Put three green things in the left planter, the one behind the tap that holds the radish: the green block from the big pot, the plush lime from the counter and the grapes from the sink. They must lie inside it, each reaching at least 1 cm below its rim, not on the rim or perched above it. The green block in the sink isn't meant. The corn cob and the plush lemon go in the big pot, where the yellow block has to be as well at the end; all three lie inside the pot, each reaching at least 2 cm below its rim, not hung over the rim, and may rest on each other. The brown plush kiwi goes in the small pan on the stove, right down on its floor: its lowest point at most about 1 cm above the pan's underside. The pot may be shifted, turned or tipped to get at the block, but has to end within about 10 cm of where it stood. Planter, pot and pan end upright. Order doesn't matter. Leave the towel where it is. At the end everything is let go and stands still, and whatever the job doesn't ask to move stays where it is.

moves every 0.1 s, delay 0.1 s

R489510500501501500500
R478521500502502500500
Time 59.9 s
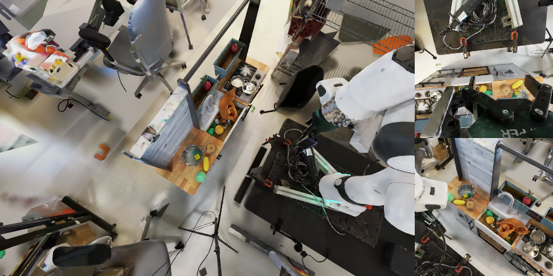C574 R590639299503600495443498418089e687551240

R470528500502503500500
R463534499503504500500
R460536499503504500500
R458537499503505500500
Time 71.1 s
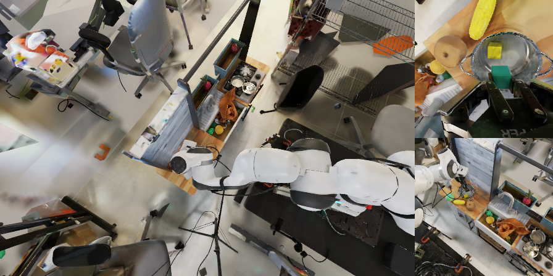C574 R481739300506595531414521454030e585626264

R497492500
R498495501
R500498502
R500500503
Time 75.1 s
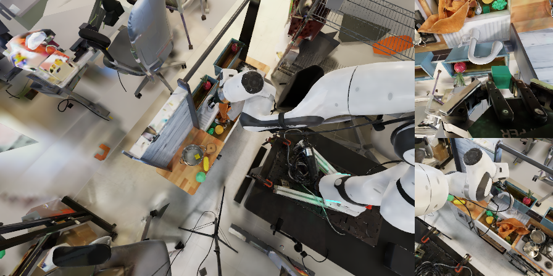C574 R507682360464587533436503423030e619574289

R474518534505495511490
R474521534505495508490
R473523535504495506490e481541522
R469525536504495506490
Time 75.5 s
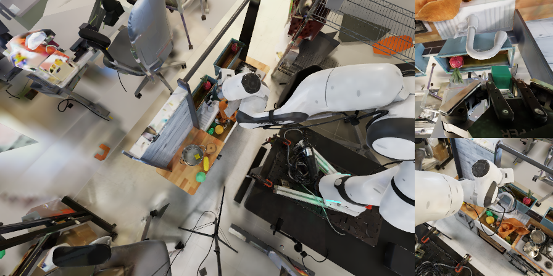C574 R503689367458584534438501422030e615581294

R472520531503496505490
R472525529500497501490
R471529528496497497490
R470533529493496493490
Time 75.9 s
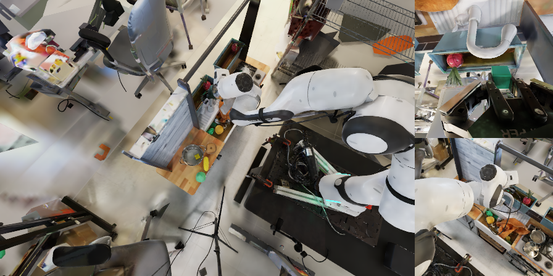C574 R498698374458584534440502420030e610594299

R471537527493496493490
R472540525493497494490
R474541521494497496490
R477535517495497498490
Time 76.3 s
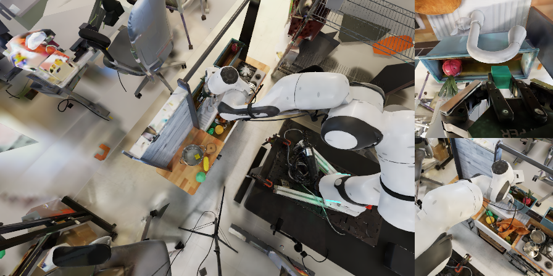C574 R494707379467590527442503419030e607606303

R479529514497497500490
R482523511498498502490
R484519508499498503490
R485515505499498503490
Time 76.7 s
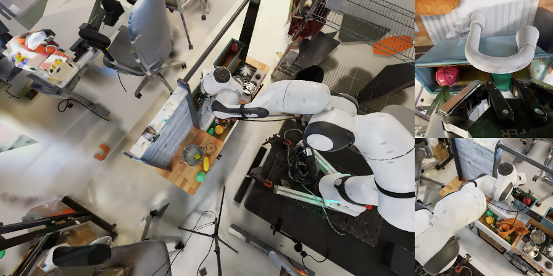C574 R491717382470592525442503418030e604621304

R487512503499498503490
R488506502499498503490
R489505502499498503490
R490505501499498502490
